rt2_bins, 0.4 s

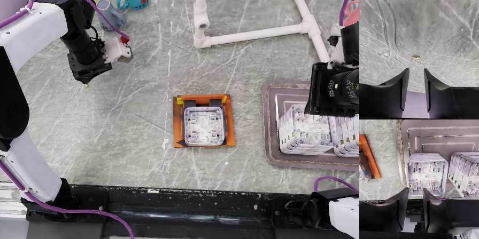R 219 -275 172, 38 -3 -93, -6 -100 1, 30. L 358 298 58, 3 0 -100, -94 -33 -3, 30. Camera -2 7 706, 34 3 -94, 3 -100 -2

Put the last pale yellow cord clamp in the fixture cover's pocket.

0 128 128 128 128 128 128 165 128 128 124 127 129 128 164
